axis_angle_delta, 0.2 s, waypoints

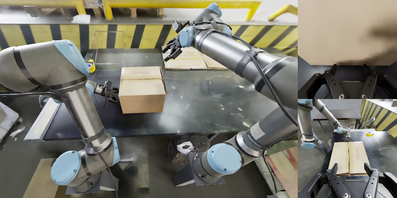R 524 -114 379, -1 70 -71, 100 1 -1, 88. L 520 176 13, 0 -83 -55, -100 -1 1, 88. Camera -110 18 760, 63 -5 -77, -6 -100 2

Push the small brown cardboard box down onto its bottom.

right position: 0.0 -0.2 0.3; rotation: 0.63 -0.78 0.05 0.3
left position: 0.0 0.4 0.0; rotation: 1.00 0.07 0.04 0.4
